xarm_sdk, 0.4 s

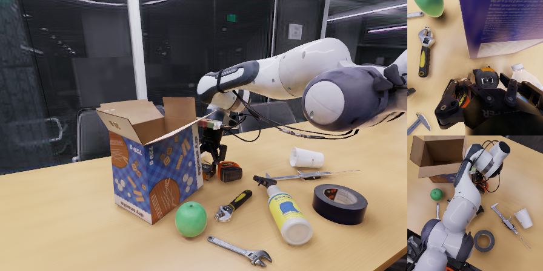R 747 152 38, -17 36 -91, 91 41 -1, 82. Camera 65 438 400, 88 -37 -30, -39 -92 -2
arm.set_servo_cartesian([747.5, 151.9, 38.5, -179.5, -23.8, 114.2])
arm.set_gripper_position(787)

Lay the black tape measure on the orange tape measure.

arm.set_servo_cartesian([751.0, 152.1, 24.9, -180.9, -23.5, 115.1])
arm.set_gripper_position(780)
